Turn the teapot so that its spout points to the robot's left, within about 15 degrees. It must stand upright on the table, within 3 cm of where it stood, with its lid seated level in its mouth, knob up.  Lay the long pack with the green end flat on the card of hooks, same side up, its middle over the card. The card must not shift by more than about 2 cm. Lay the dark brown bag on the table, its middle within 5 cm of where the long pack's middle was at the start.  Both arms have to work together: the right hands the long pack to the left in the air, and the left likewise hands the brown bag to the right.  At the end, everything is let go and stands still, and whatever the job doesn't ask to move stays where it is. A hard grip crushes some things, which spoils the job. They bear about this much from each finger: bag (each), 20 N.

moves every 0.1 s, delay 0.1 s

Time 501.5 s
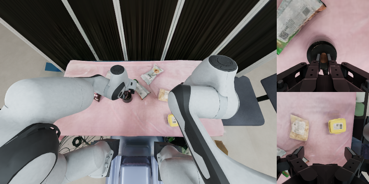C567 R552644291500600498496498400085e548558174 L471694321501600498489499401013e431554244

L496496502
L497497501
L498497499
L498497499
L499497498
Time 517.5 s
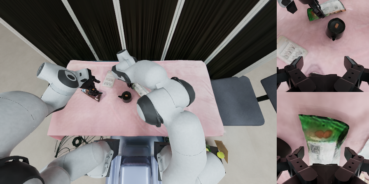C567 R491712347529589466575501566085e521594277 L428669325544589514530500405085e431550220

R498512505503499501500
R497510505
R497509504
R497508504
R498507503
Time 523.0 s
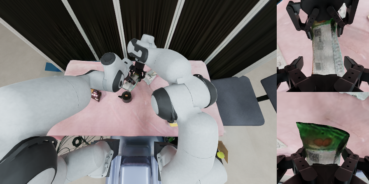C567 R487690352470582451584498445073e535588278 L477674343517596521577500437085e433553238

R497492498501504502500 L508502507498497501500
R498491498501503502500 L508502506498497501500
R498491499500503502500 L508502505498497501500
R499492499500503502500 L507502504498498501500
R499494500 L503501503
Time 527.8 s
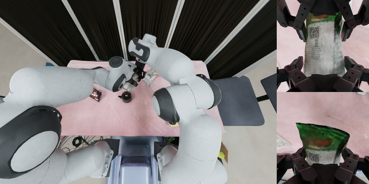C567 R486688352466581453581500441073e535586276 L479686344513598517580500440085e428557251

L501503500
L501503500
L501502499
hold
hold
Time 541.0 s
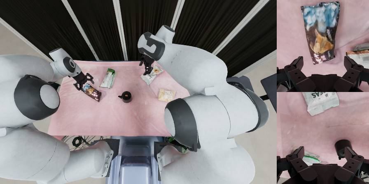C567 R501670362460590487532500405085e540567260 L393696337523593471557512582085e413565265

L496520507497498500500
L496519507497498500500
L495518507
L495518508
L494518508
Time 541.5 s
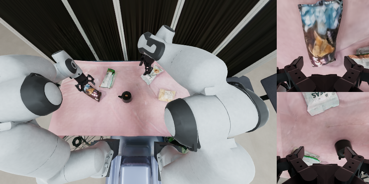C567 R501670362460590487532500405085e540567260 L393700336524592469556513582085e413568267

L494517509
L494514509
L494512510
L494510510
L494510510
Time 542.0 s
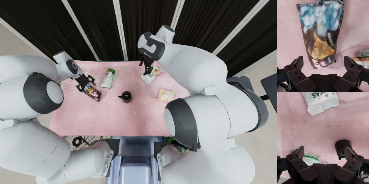C567 R501670362460590487532500405085e540567260 L393702336524592468556514582085e412569269

L494510509
L495509508
L496507505
L498504503
hold
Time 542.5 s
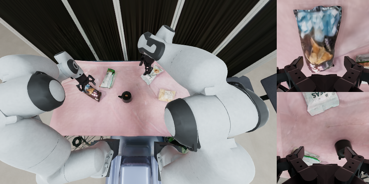C567 R501670362460590487532500405085e540567260 L392704338524592468555514582085e412571271

hold
L500497499
L500497498
L500498497
L500498497
L500498497
L500498497
L500498497
L500498497
L500498497
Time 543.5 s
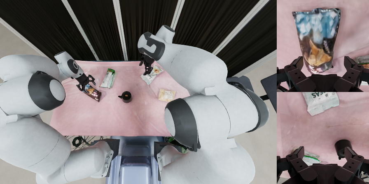C567 R501670362459590487532500405085e540567260 L392705339524592468555514583085e411572272

L500498498
L501498498
L501498497
L501499497
L501500498
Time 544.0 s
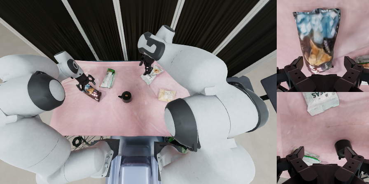C567 R501670362459590487532500405085e540567260 L392704339524592468555514582085e411571271

hold
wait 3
L495503497500499500500
L490506494500498500500
L489510495
L491512497
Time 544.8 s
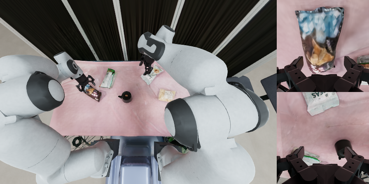C567 R501670362459590487532500405085e540567260 L391705337524591468554515583085e411571271

L494516499
L496518501
L497519502
L497520503
L497520503
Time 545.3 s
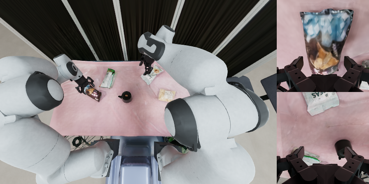C567 R501670362459590487532500405085e540567260 L389707335525591468553515584085e410572271

L497518503
L497517503
L498516503
L498514503
L498512503
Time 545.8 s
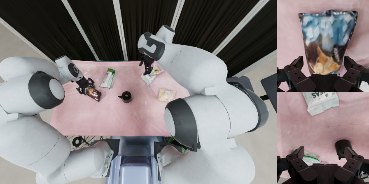C567 R501670362459590487532500405085e540567260 L389710334524592468552516584085e410573273

L498511504
L498511504
L498510504
L498510504
L498509504
L499507504
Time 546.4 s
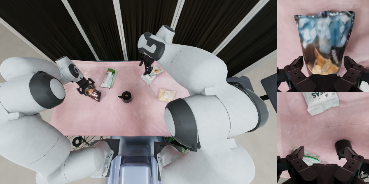C567 R501670362459590487532500405085e540567260 L389712334524592468553516583085e409573273

L499503504
L499500504
L499498504
L499497504
L500498502
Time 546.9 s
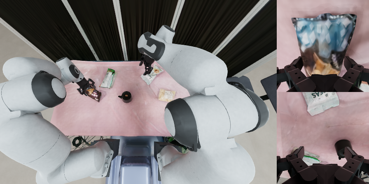C567 R501670362459590487532500405085e540567260 L389714335525592469553514583085e409574274

hold
hold
L502500498
L501500498
hold
hold
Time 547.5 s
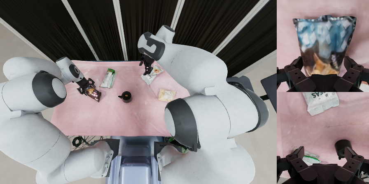C567 R501670362459590487532500405085e540567260 L389714336524592469553514583085e409575274

hold
hold
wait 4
R498501497499504499500 L500499500500500500492
R496501495499508498500 L500499500500500500492
R493503490499515497500 L503490500500500500495
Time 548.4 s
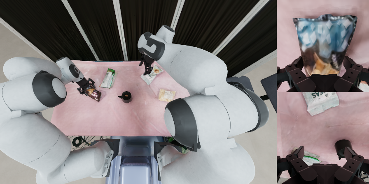C567 R501670362459590487531500405085e540567260 L389713335525592469553514583080e409574274

R490504486499521496500 L506483499
R489504482499523496500 L511469500500501500500
R489502480500523496500 L515456501501502501500
R490499480500521497500 L517450501
R492498481500521498500 L524451499501503502500
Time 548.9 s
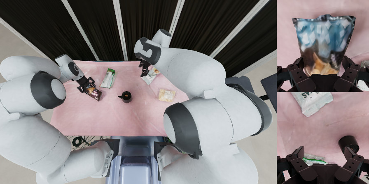C567 R498673359461592491511495401085e539565257 L392707337525591468555514582077e411572272

R494498482500521498500 L530457497500504502500
R495499482500521498500 L535462494499505502500
R497499485501517499500 L527475492499503503500
R497500485501517499500 L530483492499504503500
R496500486500518499500 L534489492500505503500
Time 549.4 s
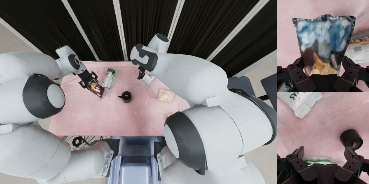C567 R495673355463593497492493401085e538562252 L403694340525591467560512579077e416566266

R495500485500519499500 L540492492500506503500
R496499487500516499500 L532493492500504504500
R497499486500516499500 L534493493500505504500
R497499486500518499500 L535493494500505504500
R498500485500520498500 L539492495501506504500
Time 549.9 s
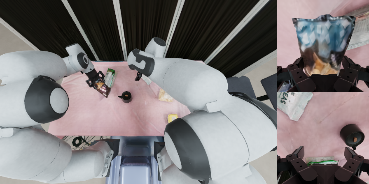C567 R492674352465594501475491403085e537560249 L417692340522591465565513575077e420565265

R499499487501516499500 L530493495501504504500
R499499486500516499500 L531493495501505504500
R500499486500517498500 L533493496501505503500
R500500486500519498500 L537493497501506503500
R501500487501515498500 L529493497501504503500
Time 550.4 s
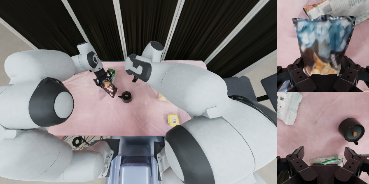C567 R489675349466594504459489410085e537559246 L432691341520591463570513570077e425565265

R501500486500516498500 L531493499501505504500
R501499486500517498500 L533492501501505504500
R501499486500519498500 L538492503501506503500
R502499488501515498500 L530493503501505503500
R501499487500516499500 L531494503501505504500
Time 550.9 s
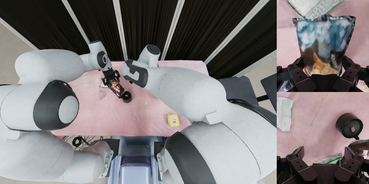C567 R487675346469595507444487418085e536558244 L447690340517591462575512564077e429565265

R501500486500517499500 L533495504501505504500
R501500486500519499500 L538496505500506504500
R502499488500515499500 L530497505500505503500
R502499487500515499500 L529499506500505503500
R502499488501515499500 L526500507500504503500
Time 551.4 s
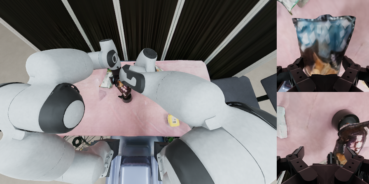C567 R484676342471595509431486429085e536557241 L462687341514591462580512559077e433565265

R503499489501515499500 L525500507500504503500
R503499489501513499500 L523500507500503504500
R503499490501512499500 L519500507500503504500
R504498491501511500500 L515500506500502504500
R504498492501509500500 L511500506500502503500
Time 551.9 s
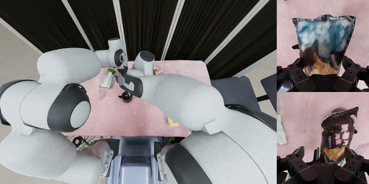C567 R483677340473596511423485438085e535557240 L472687342512591461583512555077e436567267

R505498493502508500500 L508500505500502503500
R505498494502508500500 L507500505501501503500
R505498493502508500500 L507500505501501503500
R505498493502508499500 L507500505501501503500
R505498493502507499500 L506500504501501503500
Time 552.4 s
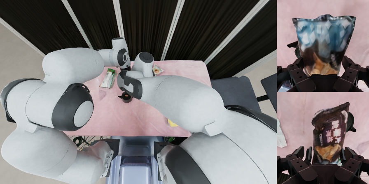C567 R482677339473596511419484443085e535556239 L476687342512591461584512553077e438568268

R505498494502506500500 L504500504500501504500
R505498495502505500500 L501500503500500504500
R506498496503504500500 L499500504501500504500
R506497496503504500500 L498500504501500503500
R505498495502503500500 L498500503501500503500
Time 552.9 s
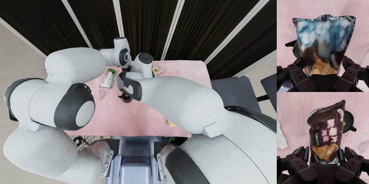C567 R483677339474596513417485446085e535556239 L478687343511591460585512552077e439569269

R503498496 L498500503501500503500
R502498498 L499500503
L499500502
hold
R499501502
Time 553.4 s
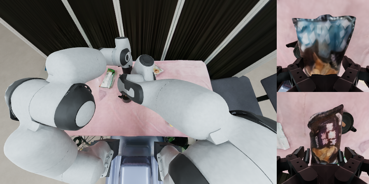C567 R484676337474596515416485448085e536555236 L478687343508592461584514552077e439569269

R499502502
R499501501
R499501501
R499501501
R499501501
R499501501
R499501501
R499501501
R499501501
R499501501
R499501501
R499501502
R499501502
R499500502
R499500502
hold
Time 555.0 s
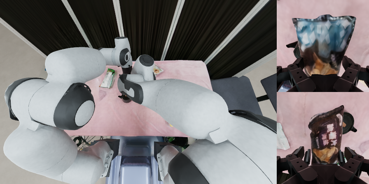C567 R484676337475596514416485448085e536555237 L477687343508592461584514552077e438569269

hold
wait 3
R499509499
R497517499500501501500
R497518499
R497519499
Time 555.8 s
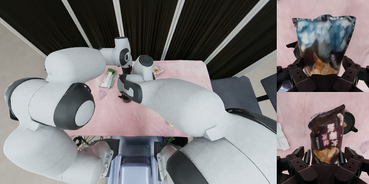C567 R483678338475596514416486448085e535556238 L477687343508592461584514552077e438569269

R497518499
R498512499
R498510499
R499509499
R499506500
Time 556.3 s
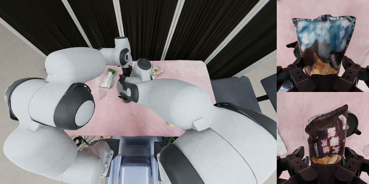C567 R482684337476596514415486449085e533558241 L477687343508592461584514552077e438569269

R499507499
R500507499
R500508498
R501508497
R501506498
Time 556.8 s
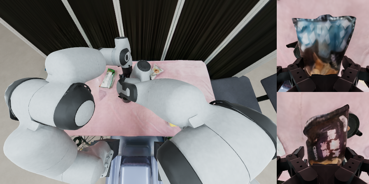C567 R482687337475596514415486449085e532559242 L477687343508592461584514552077e438569269

R502504498
R502501498
R502500498
R502500498
R502500498
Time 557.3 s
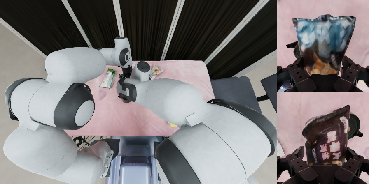C567 R482688337475596514415486449085e531559243 L477687343508592461584514552077e438569269

R503500498
R503500498
R502500498
R502499498
R501499498
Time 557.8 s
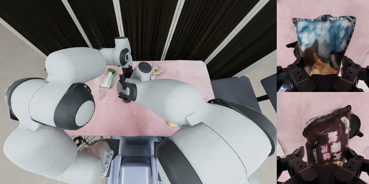C567 R482688337474595515416485449085e532559243 L477687343508592461584514552077e438569269

R501498499
R501498499
R500498499
R500498499
R500498499
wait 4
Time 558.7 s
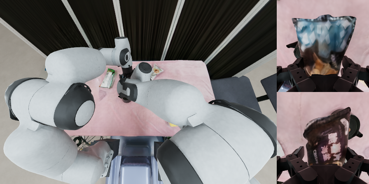C567 R482688336474595515416485449085e532559243 L477687343508592461584514552077e438569269

hold
R500500500500500500492
R500500500500500500492
R500500500500500499495
hold
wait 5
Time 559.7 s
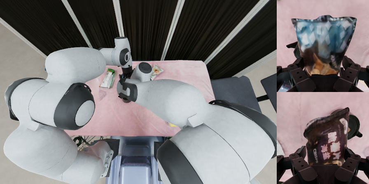C567 R482688336474595515416485448077e532559243 L477687343508592461584514552077e438569269

hold
L501500500500499500507
L501500500500499500507
L501500500500499500506
hold
